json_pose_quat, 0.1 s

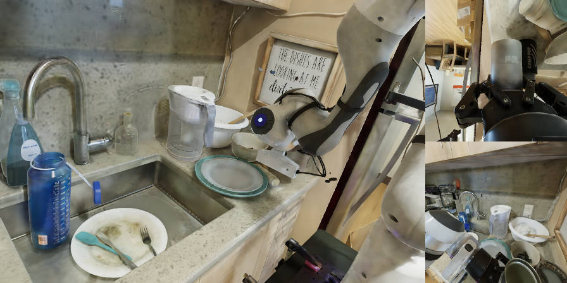R 354 -349 310, -2 -90 -44, 100 0 -4, 76. Camera 40 518 661, 58 -70 -41, -71 -69 17
{"arm": {"position": [0.354, -0.349, 0.310], "rotation": [0.362, 0.593, 0.606, -0.387], "gripper": 0.076}}

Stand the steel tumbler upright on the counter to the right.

{"arm": {"position": [0.367, -0.374, 0.282], "rotation": [0.391, 0.592, 0.576, -0.406], "gripper": 0.036}}
